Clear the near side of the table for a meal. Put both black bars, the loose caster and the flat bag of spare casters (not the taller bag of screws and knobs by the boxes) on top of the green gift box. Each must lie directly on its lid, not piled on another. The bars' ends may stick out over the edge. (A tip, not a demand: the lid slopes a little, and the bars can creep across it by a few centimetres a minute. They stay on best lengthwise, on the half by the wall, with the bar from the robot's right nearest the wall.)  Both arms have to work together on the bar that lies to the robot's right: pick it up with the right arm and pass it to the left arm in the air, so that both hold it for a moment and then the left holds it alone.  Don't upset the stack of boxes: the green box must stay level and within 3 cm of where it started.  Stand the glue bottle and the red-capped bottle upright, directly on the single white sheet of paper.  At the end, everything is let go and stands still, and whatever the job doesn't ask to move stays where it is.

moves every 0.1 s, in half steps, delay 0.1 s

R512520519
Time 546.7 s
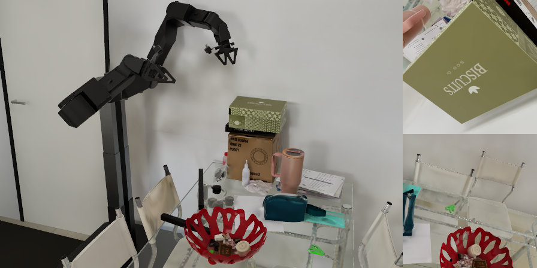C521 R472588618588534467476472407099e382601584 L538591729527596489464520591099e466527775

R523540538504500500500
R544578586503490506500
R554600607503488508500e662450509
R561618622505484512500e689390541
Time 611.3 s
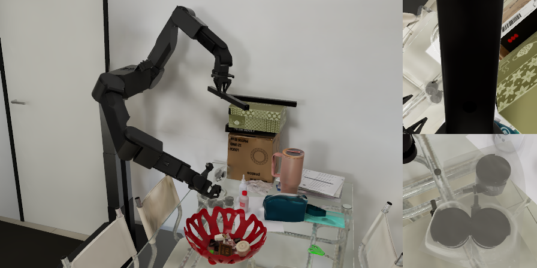C521 R512723639550570551571500430099e434638596 L531628725495600499589505546025e477535749

L622492591507434495490e552542485
L612488591505438492490e547542486
L598484587505446492490e543540488
L585480580505454492490e539538490
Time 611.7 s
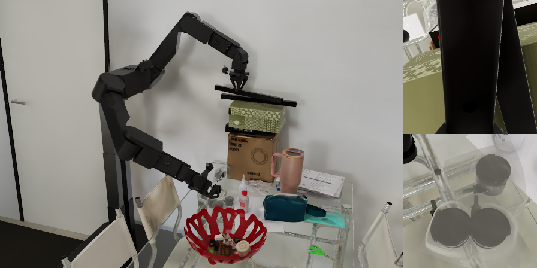C521 R512723639550570551571500430099e434638596 L552628741496600499558504581025e487543746

L568480564503464492490e533532493
L552482549503474494490e522524496
L531486533502486496490e514514499
L516492518502494496490e506506501
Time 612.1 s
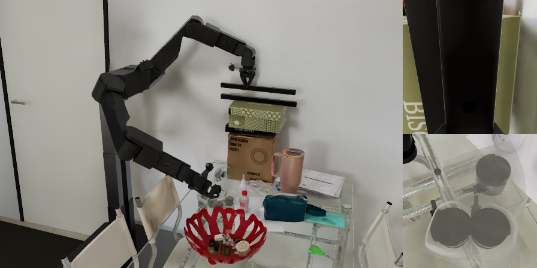C521 R512723639550570551571500430099e434638596 L564625752498600499538501592025e493549744

L505496511
L501498506
L501498506
L501498506
L501498506
L501498506
L500498504
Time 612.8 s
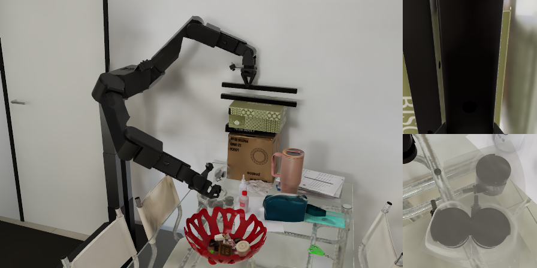C521 R512723639550570551571500430099e434638596 L565625753499600500537500593025e494550744

L500498504
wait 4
L500532500e510512499
L500596500e529538491
L490626503e539550486
L475600506503500514490e531540489
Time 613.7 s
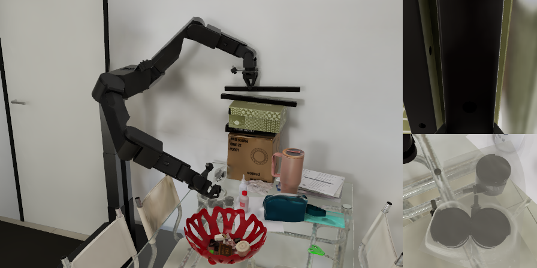C521 R512723639550570551571500430099e434638596 L568632752506600498536500593025e495552743

L482540504503500510490
L492512503
L492512501
L492512501
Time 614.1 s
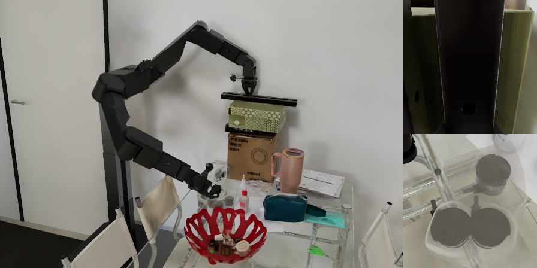C521 R512723639550570551571500430099e435638596 L566639753502600499536500593025e498556742

L492512501
L492512501
L494510501
L494510501
L494508501
L494508501
L494508501
L496508502
L496506500
R507522507 L496506500500500502516
R515544515 L496506500500500502516
R520572526498502502500 L496506500500500502514e501490528
R523580536 L506494497e499482538
R523564530 L507468493492500497500
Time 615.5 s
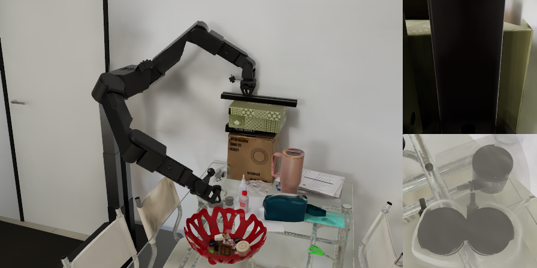C521 R514732641551570550571499429099e439643601 L565642754499600503536497593039e498556743

R522548518 L506446497492500497500
R521528508 L509414493497500494500
R517522510 L513388491495500491500e463444549
R509514511 L517388490495500489500e465448553
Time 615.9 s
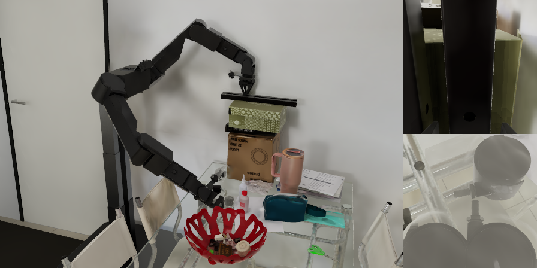C521 R518740644551571549570499429099e445649607 L562634754495600503537499593039e496552746

R503506510 L519400488491500489500
R501500506 L516430495497500492500
R501500506 L515446493497500492500
R501500506 L513462493497500492500e491484531
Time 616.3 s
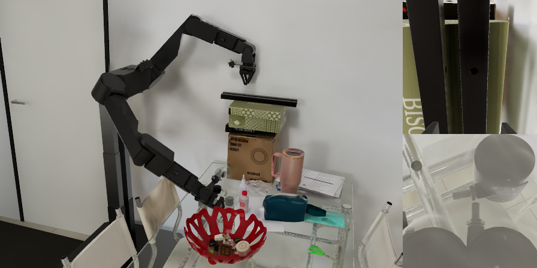C521 R519742645551571549570499429099e446650609 L563621753496600502537500593039e492546752

R501500506 L515468493497500492500e491486531
R501500506 L512474495493500493500
R502500504 L514476501497498494500
R502500504 L512478499497498494500
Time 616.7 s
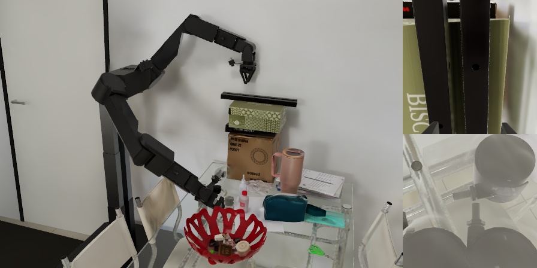C521 R519742645551571549570499429099e446650609 L563620752496600501537500593039e491545754

L514478497497498492500
L510482501497500494500
L506486503
L502494500
